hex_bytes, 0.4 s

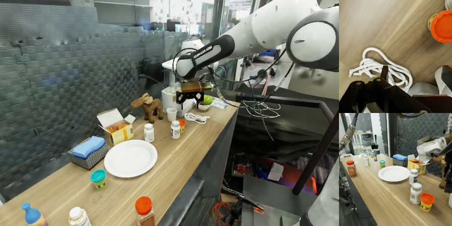R 107 424 797, 4 100 7, -99 5 -9, 73. Camera 530, 0 49 87, 100 0 0

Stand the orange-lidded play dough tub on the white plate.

9179388737D084CA291DA
